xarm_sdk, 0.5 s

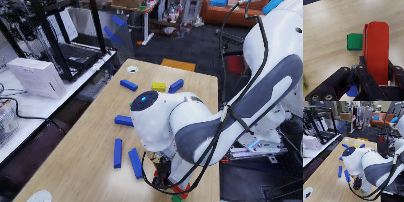R 408 336 133, -34 17 -93, 45 89 0, 32. Camera 478 506 686, 8 -69 -72, -99 -16 5
arm.set_servo_cartesian([407.8, 336.5, 133.2, 179.8, -22.2, 153.2])
arm.set_gripper_position(311)

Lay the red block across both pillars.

arm.set_servo_cartesian([409.2, 337.0, 121.1, 179.7, -22.3, 153.5])
arm.set_gripper_position(4)
